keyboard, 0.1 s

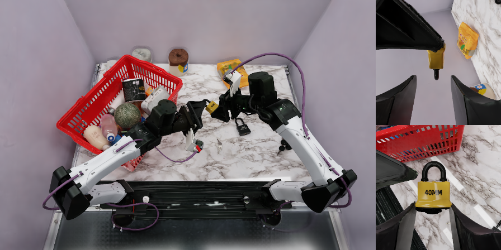R 123 674 428, -76 51 42, 58 21 79, 49. L 63 664 418, 87 30 39, -30 95 -5, 49. Camera 973, 2 88 47, 100 -2 0

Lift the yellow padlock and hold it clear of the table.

R> a2 r1 s1 x42
